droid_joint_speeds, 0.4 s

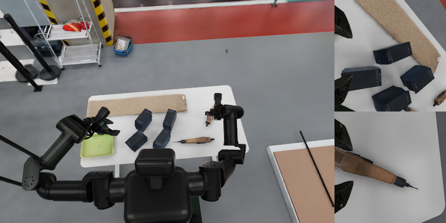R joints -37 -33 2 -80 -61 85 -31, 558 -406 79, 43 -7 -90, -13 -99 2, 57. L joints -36 79 -20 -129 70 69 -24, 415 254 253, 35 -44 -83, -79 -62 0, 69. Camera -157 -48 1408, 50 -2 -87, -6 -100 -2

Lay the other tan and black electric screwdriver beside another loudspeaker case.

[-0.22, 0.25, -0.16, 0.45, -0.07, -0.20, -0.52, 0.39, 0.00, 0.00, 0.00, 0.00, 0.00, 0.00, 0.00, 0.27]
